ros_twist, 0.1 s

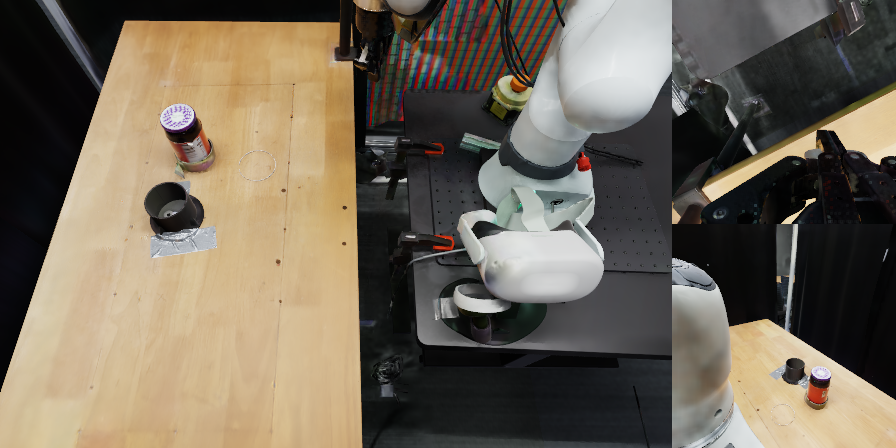R 292 -174 130, -6 2 -100, 43 90 -1, 2. Camera 326 498 761, 3 -46 -89, -100 -8 1

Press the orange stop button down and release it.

twist: {linear: {x: -0.105, y: -0.083, z: -0.002}, angular: {x: 0.03, y: 0.06, z: -0.28}}
gripper: {position: 0.002}
